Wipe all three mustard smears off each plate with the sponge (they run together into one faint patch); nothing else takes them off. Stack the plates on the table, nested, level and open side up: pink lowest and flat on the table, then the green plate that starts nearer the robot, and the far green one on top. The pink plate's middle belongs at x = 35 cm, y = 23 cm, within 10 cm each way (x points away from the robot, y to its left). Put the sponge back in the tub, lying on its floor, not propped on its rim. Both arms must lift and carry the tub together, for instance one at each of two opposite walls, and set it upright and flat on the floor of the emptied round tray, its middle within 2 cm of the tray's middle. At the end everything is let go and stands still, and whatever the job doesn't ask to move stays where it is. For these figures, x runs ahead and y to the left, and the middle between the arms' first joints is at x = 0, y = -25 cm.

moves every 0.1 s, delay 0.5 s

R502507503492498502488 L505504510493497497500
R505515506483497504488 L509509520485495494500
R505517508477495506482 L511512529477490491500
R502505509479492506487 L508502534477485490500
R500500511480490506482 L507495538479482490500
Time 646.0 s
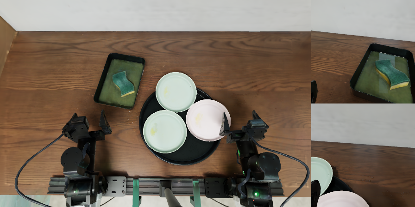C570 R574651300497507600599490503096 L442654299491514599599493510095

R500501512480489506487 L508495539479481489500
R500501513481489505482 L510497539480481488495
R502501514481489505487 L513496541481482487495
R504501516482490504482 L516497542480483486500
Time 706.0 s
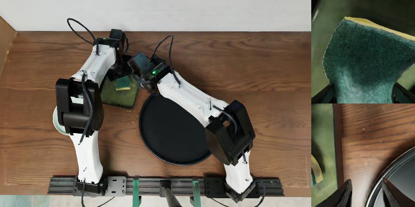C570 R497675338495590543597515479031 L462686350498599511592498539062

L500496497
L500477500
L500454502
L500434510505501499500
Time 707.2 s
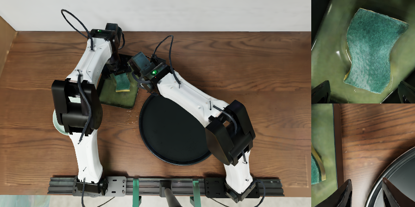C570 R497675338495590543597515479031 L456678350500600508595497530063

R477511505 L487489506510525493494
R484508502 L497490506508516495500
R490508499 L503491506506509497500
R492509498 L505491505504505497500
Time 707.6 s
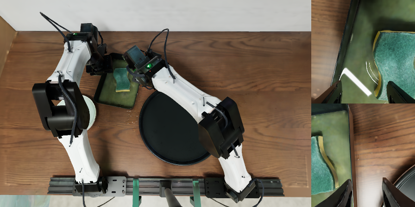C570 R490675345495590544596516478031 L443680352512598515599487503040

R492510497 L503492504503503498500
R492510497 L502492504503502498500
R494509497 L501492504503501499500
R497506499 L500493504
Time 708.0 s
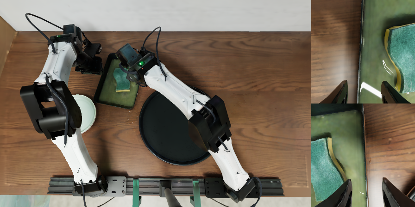C570 R486675347494590544596517478031 L439679353520596518597483484035

L500493504
R500499502 L499493503
L499493503
L499494503
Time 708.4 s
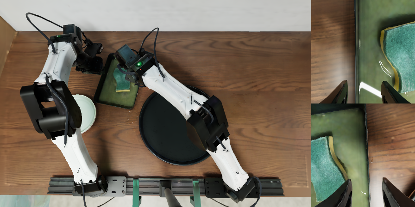C570 R485677346495590543596516479031 L440679353522596518596481482035

L499494502
L499495502
L500496501
L500496501
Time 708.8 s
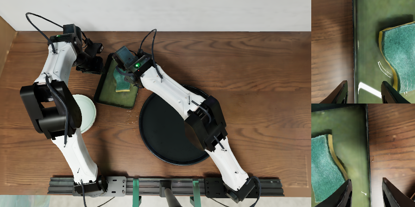C570 R484677346495590544596516479031 L440678353522596518596481481035

L499497500
L499497500
L500498500
hold
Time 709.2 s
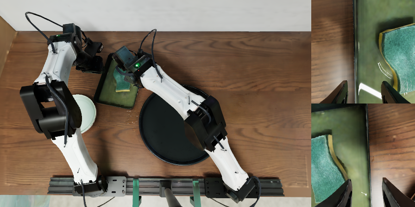C570 R484678346495590544596515479031 L440678354522596519596481481035

hold
hold
hold
hold
hold
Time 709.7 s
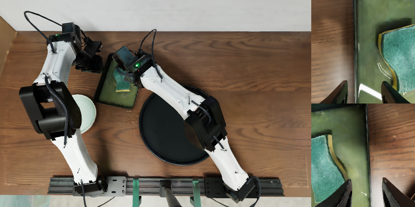C570 R484678346496590544596515479031 L440677354522595520596482481035

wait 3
R498508501500499500500 L499510498
R496517502500498500500 L497519498499498500500
R497517501 L499519493497498499500
R500521498 L500523490495498499500
R501524496498498498500 L500524492496498499500
R502526496498497498500 L500526491496498499500
R503526495497497497500 L500525490495499499500
R503524494497497497500 L500523490495499499500
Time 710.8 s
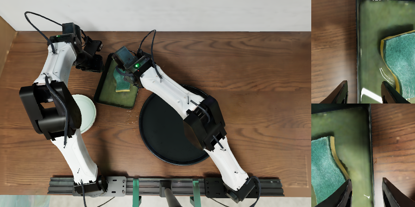C570 R483679348494589545596517479031 L439678356522595523597483481035

R503521494498498498500 L500523492495499500500
R503520494498498498500 L500525490495499499500
R503520494497498498500 L500526490495499499500
R502518495498498498500 L500527489494499499500
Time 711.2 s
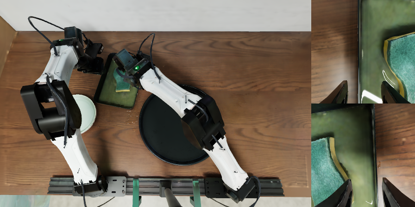C570 R483683348494589546596518479031 L439682356522595524597483482035

R503517494498498498500 L500523490494500499500
R504515493497498498500 L500521490494500499500
R503512494497498498500 L500521490494500499500
R503511494498498498500 L500521490494500499500
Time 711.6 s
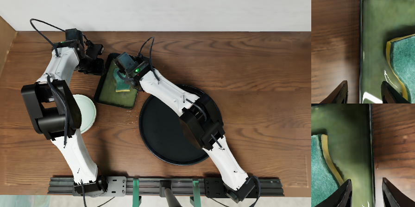C570 R483687348494589546596518479031 L439684356521594525597483482035

R502510494498498498495 L500521490494500499495
R503510494498498498495 L500521490494499499495
R502507495498498499491 L500519491494499499491
R500504497499498499491 L500515494495499500491
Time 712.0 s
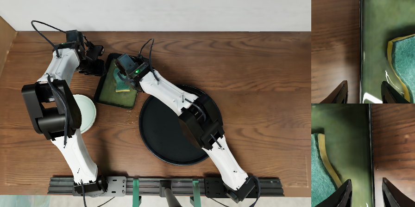C570 R483688348494589546596517479031 L439685356521594525597483482035

R499501499500499500491 L499508496497500500491
R499499500500499500491 L499502498499500500491
R499500500500500500492 L499500498499500500491
R500500499500500500494 L500500498499500500493
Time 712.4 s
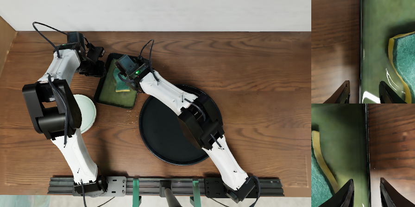C570 R484691347495590544597515480024 L439688354522595522597482482027

R500499500500500500495 L500500499500500500494
R500500499500500500495 L500500500500500500495
L501499500500500500495
L503499500
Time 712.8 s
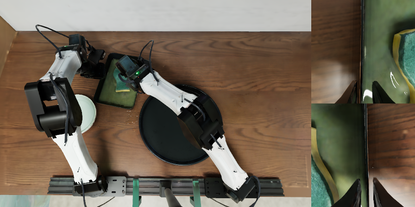C570 R483691347494590544597515481010 L439690354522595521597481483013

L503499500
R500499500500500500506 L502499500
L501499500500499499506
hold
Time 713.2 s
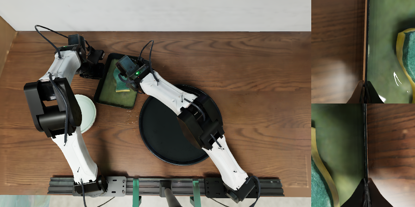C570 R483691347495590544597515481003 L438690354521596520597482483003

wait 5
R499489500 L501489500
R499479500 L501479500
R498465501 L501466501
R497454504502501502500 L500453506503499500500
R505450501504501503500 L508446506507500501500
R513448499507502505500 L516442506511501502500
R528456488507502504500 L530449496511501502500
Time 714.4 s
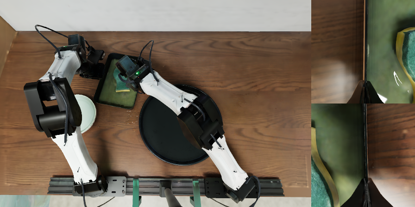C570 R484690346496590542597514481003 L439690352522596518597481483003

R540463480506502504500 L542458487511501501500
R545473476504502503500 L548469482509501500500
R546479474503501503500 L549477480508501499500
R544481474503501503500 L547478479508500500500
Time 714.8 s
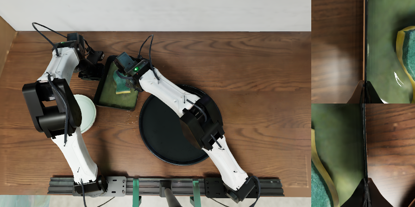C570 R486684343497592539598511482003 L440684348522597511597479487003

R543481474503500503500 L546478479508500500500
R542481475504500504500 L545477480509500500500
R542482475504500504500 L546478480509500500500
R542483474503500504500 L545480480508500500500
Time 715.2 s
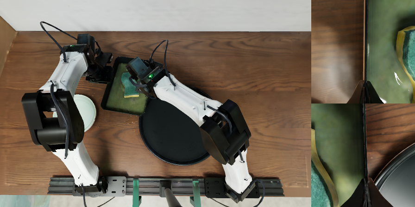C570 R500680333497591541597512481003 L455680339521597513597481485002

R542484475503500504500 L545481480508499500500
R541485476504500504500 L544482481508499500500
R540486475504499504500 L544482481508499500500
R540487475504499504500 L543483481509499500500
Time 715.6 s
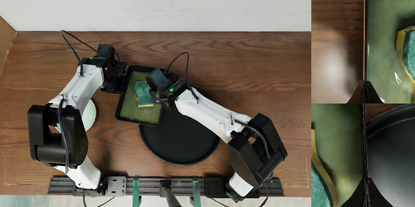C570 R515679322497591541597512481003 L470679328521597513597481484002

R540487476504499504500 L543484481509498500500
R539488477504499504500 L542484481508498500500
R539489477504499504500 L542485481508498500500
R529496483503499504500 L532493488508499500500
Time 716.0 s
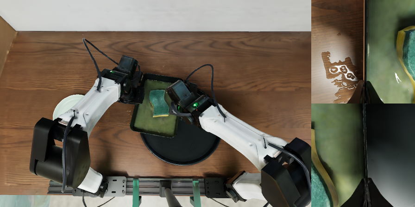C570 R531678311497591541597512480003 L486678317521597513597481484002

R519503490503499504500 L522501495508498500500
R507502498503499504500 L510499503507499500500
R501497502503500504500 L504494507507500501500
R499493504503501504500 L503490511508501500500
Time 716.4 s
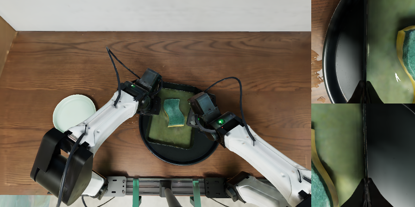C570 R546678300497591541597512480003 L501678307521597514597482484002

R499492505503501503500 L503489512508501500500
R499492505503501503500 L503489512508501500500
R499492505503501503500 L503489513508501500500
R499492505503501503500 L502489512507501500500
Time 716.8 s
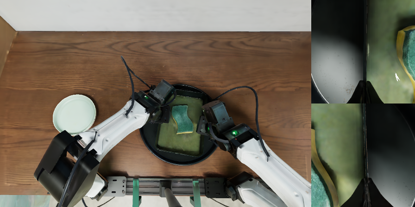C570 R551681296496591541598512482003 L506680302521597514597482485002

R498493504502501503500 L500490510506501501500
R497495503502501503500 L500491509505500501500
R497497502 L500493508504500501500
R498498501 L500495507503500501500
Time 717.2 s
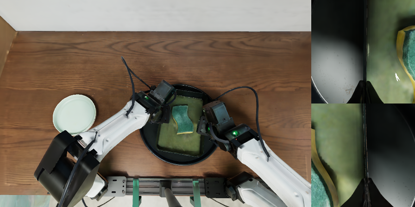C570 R552680297496591542598512482003 L506680302521597515597481485002

R498499500 L501496505
R498499499 L501497504
R498500499 L500498502
L500499502
